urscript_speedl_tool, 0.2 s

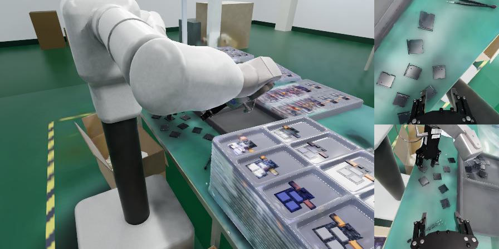R 79 372 681, -32 71 63, 77 -19 61, 59. L -67 455 824, 9 98 -18, -31 -15 -94, 52. Camera 545, 0 52 85, 100 1 0

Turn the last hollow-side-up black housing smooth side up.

halt
